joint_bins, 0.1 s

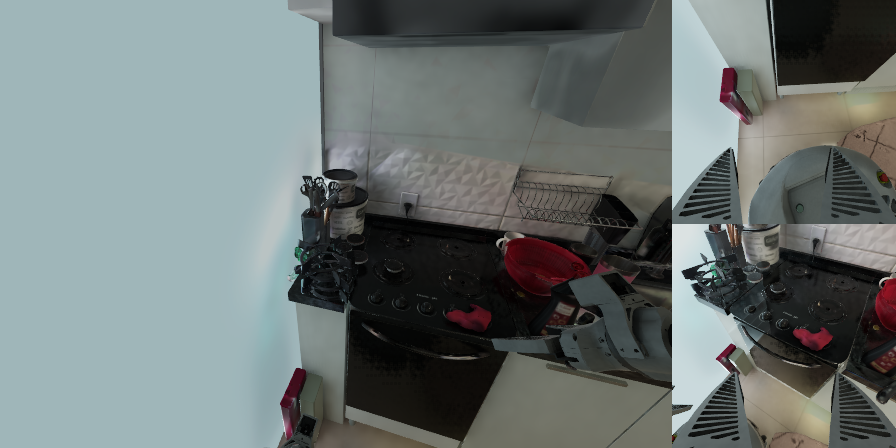R joints -97 -52 60 -143 93 -73 -17, 404 -352 222, 62 16 -77, 24 -97 -1, 119. L joints 74 4 19 -107 5 58 -1, 349 80 -183, 40 -15 -90, -34 -94 0, 119. Base. Head 0 30. Camera 51 26 685, 87 0 -50, 0 -100 0

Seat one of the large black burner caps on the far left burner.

128 128 128 128 128 128 128 253 128 128 128 128 128 128 128 253 132 127 129 128 128
